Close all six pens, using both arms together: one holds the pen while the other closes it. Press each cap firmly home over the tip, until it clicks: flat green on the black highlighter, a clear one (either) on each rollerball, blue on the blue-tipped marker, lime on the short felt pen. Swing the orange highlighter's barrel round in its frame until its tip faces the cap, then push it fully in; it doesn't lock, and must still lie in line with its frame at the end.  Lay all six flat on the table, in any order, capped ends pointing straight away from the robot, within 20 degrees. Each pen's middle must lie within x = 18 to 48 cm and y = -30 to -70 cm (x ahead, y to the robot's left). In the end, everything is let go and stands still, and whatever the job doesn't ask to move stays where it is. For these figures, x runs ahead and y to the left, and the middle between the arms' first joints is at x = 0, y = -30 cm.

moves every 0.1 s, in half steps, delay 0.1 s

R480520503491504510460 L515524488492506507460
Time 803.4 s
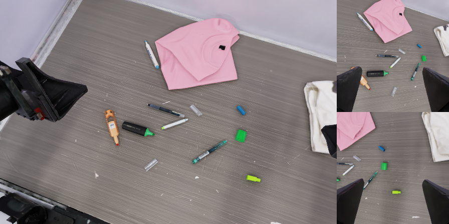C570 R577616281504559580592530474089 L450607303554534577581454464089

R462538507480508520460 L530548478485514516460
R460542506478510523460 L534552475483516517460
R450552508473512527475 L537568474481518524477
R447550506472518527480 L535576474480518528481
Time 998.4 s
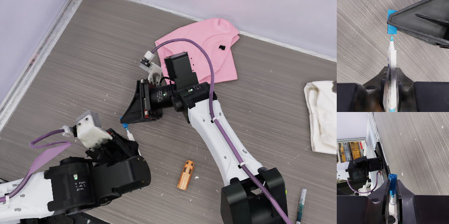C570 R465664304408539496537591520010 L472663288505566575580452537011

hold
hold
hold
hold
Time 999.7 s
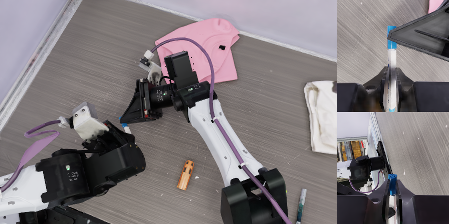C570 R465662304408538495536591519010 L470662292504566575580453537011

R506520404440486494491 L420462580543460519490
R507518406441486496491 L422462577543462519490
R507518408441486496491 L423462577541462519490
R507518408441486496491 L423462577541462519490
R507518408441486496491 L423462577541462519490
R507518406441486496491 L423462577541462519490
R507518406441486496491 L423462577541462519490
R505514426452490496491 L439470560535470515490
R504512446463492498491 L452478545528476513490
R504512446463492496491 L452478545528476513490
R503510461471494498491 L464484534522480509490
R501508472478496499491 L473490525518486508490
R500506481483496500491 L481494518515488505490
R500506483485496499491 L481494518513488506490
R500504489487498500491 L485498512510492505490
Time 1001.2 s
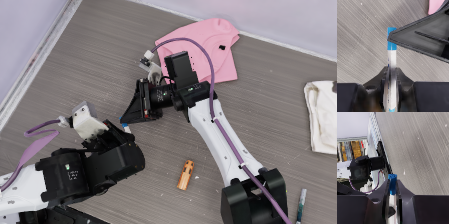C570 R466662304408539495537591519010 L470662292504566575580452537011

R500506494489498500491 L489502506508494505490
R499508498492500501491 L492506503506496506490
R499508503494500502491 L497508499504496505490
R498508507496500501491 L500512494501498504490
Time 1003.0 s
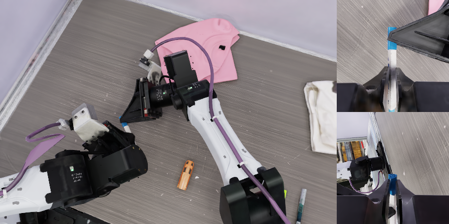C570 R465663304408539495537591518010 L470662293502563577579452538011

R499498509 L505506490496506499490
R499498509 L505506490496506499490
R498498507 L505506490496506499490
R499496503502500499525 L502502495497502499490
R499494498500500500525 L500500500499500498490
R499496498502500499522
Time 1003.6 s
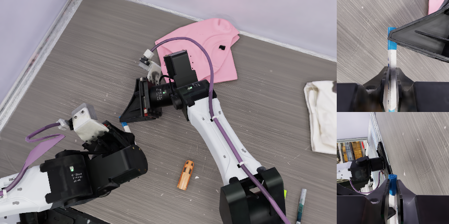C570 R465662305408538496536591519022 L470662292502564577580452537011

R503508490 L495494510
R519506489497498497500 L495494510
R534500488496498495500 L495494510
R559490487494498496500 L496494512
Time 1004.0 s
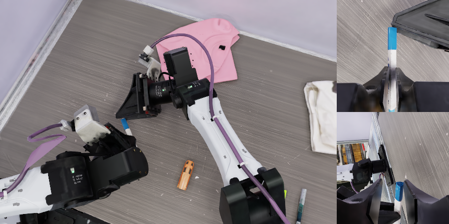C570 R464661306407537497536591520034 L471663291503565576580453537011

R582478485494496496500 L496494512
R575478484497496497500 L496494512504496501490
R580472469500500494500 L496494512504496501490
R581476447502504489500 L497494510
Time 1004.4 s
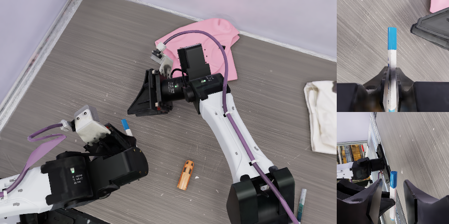C570 R473660309408539500538591518034 L471663291504566575580453537011

R590470431503508486500 L497492510
R569468443508506487500 L497492510
R575474454514510484500 L497492510
R580494456512514479500 L499492509
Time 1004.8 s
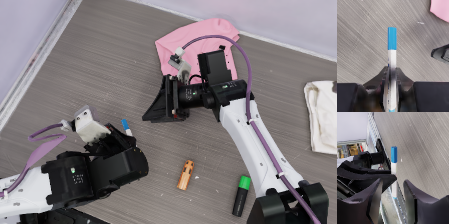C570 R483655303409542505542589517034 L471663291503566575580453537011

R593512439506516475500 L498492507
R576510451504512477500 L499494504
R577502453509512478516 L525496493501506504490
R579504448508514474516 L551498482499516509490
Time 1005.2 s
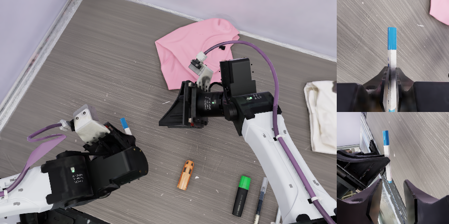C570 R494653299413548515550585517036 L470663292502565576580453538011

R590514431504516471512 L575502471497524514490
R575512443504512475500 L561500469496522512490
R579510442503512473500 L557502464495524515490
R582516439501512472500 L557504463494526519490
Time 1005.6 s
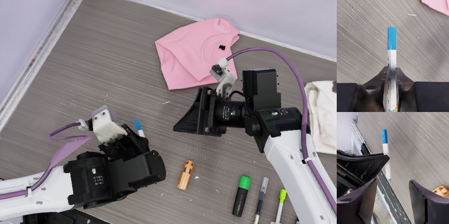C570 R504650295420554525558580516050 L479663290505565576584456532011

R592526424495514468500 L571506455493532522490
R576522432494510472500 L556508461492526520490
R577522430492508471500 L553510459492528520490
R578526423489508470500 L555510457490528520490
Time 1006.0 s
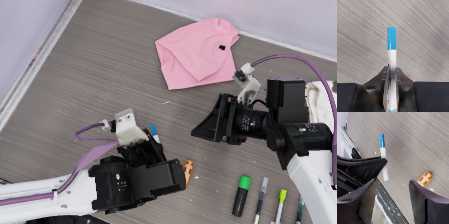C570 R515648292428560535567573514050 L489663287508566575590462524011

R591534412486512467500 L571512449491534522490
R577532419486508473500 L557512452490528519490
R575528418485508471500 L554516451490530519490
R576530415483506472500 L554516449488530521490
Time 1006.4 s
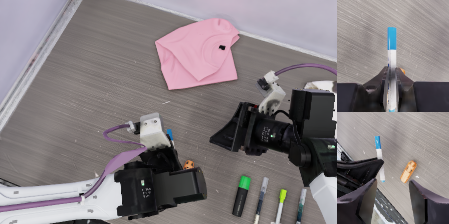C570 R526647287438566542575566508050 L498664283511567574594469514011

R587538405480510469500 L570516445489534523490
R572536412480506473500 L556516448488530519490
R570534411480506473500 L551520447488532521490
R569534409477504472500 L551518447488532521490
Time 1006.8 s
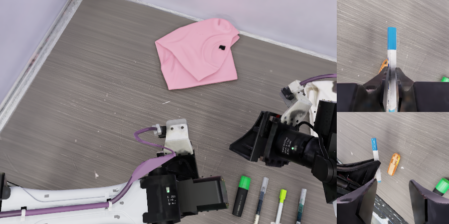C570 R537646282448572547582558502050 L508665280514568572597476504011

R584538402475506471500 L568518441489536523490
R569536409476504475500 L555518446488530519490
R566536406474502475500 L550524444488532521490
R565538402472502474500 L550526444489532523490
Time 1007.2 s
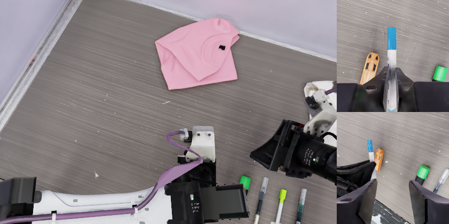C570 R548645277460577549587549494050 L518667276517570570598483493011

R575538396469504473500 L566524440489536523490
R562534405471502479500 L552524445490530520490
R561532404471500479500 L544536444488530521490
R561530404468500477500 L539544448489530523490
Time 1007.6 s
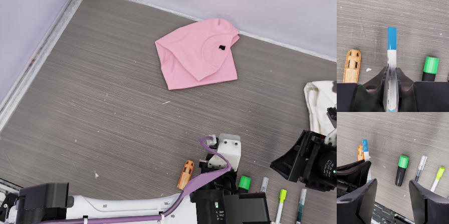C570 R559646272471583548591540486050 L527670272519571567598490482011

R574528399468502475500 L552552445489532523490
R557522409472500480500 L541544449490528519490
R555518410472498480500 L520540455490522514490
R557514409472498480500 L501532461491516510490
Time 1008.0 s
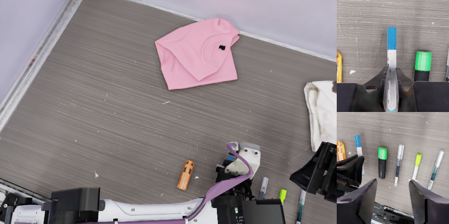C570 R570648265482588543593530478050 L535676269520573565596497473011

R570512405468500477500 L499528468491512505490
R554510415470498483500 L499528468491510505490
R552512413469496484500 L499532468491510503490
R554518413465496485500 L501532468491510503490
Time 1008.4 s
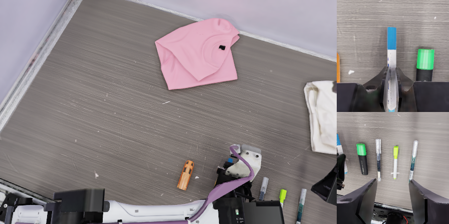C570 R582647258494592539594519471050 L535678268520574564596499472011

R560522408463498486500 L499536468491510503490
R549524417464496489500 L501532468491510503490
R535532421464494494500 L502530470491510503490
R525536427467492497500 L502526470491508503490
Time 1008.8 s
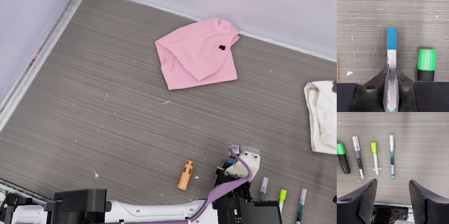C570 R592647253502594534593510466050 L535680268520574564596499471011

R522536431468492499500 L499526468491508505490
R517534434470492500500 L497528469491508505490
R510534439471492502500 L497526469491508505490
R505532443471492502500 L499524468491508505490
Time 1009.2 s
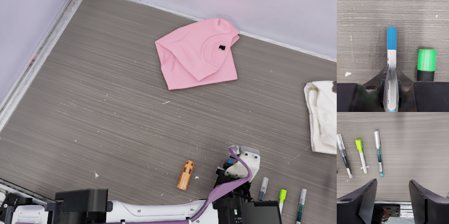C570 R597649249507596529593504464050 L535681268521574564596499471011

R501532444474492503500 L499522473491508505490
R500532447474492503500 L499518479493506505490
R500532447474492505500 L498512490
R500534447474492505500 L499504498
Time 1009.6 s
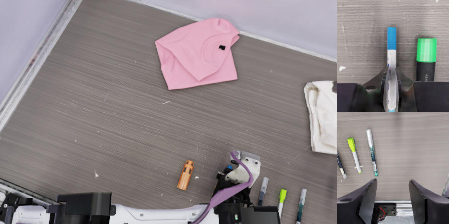C570 R600650248509596526593502463050 L535683264521577561595499468011

R494532449475492507500
R489528453477492506500
R484526455477490508500
R482526456477490508500
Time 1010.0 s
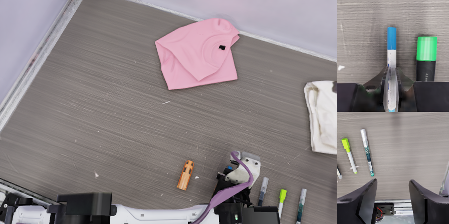C570 R602651247510596525593500462050 L535684264521577560595499468011

R482526456477490508500
R482526456477490508500
R481526458480492509500
R480522463483494511500
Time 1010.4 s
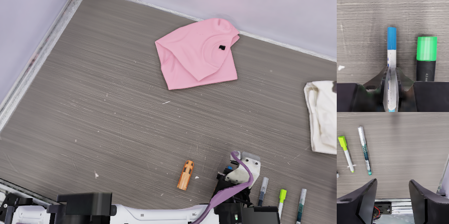C570 R602652245510597522593499464050 L535684264521577560595499468011

R484514474488498509500
R491506486493498505500
R494500496
hold
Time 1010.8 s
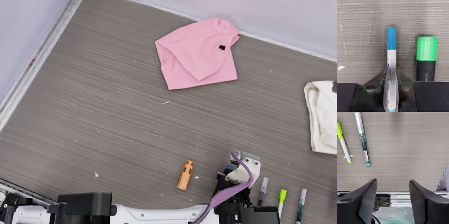C570 R600654241506599516594500467050 L535684264521577560595499468011

hold
hold
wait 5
L499498503502500499514
L499496503502500499506
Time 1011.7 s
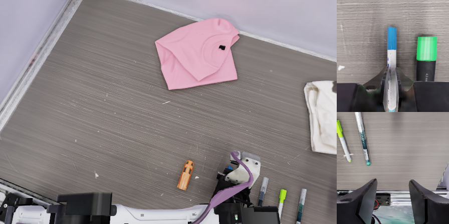C570 R600654241505599515594500467050 L535684264521577560595499468011

L499492503500500500529
L498488501500500500521
L497478499502500499517
L498468494
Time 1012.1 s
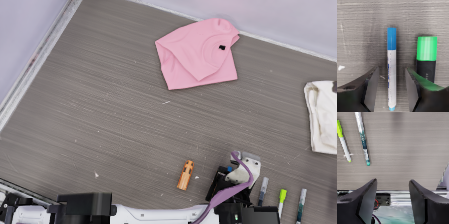C570 R600654241505599515594500467050 L535684264521577560595500467040

L495452493
L498434490
L498404488
L495378485501500491500
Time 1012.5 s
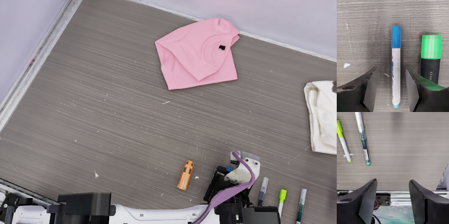C570 R600654241505599515594500467050 L533682264519578560594503467041

L481362481501498491500
L468350477501498491500
L467366478500498489500
L470396481500498489500
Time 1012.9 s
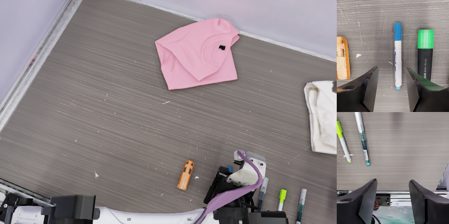C570 R600654241506599515594500467050 L531671262519578560594504466041

L471426485501496491500
L474448488502496493500
L474458488502496493500
L474458488502496493500
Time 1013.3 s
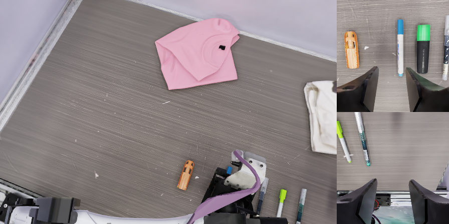C570 R600654241506599515594500466050 L529664260520578559594503466041

L477452489501496491500
L485450493502496489500
L488454496503496490500
L490458497503496490500
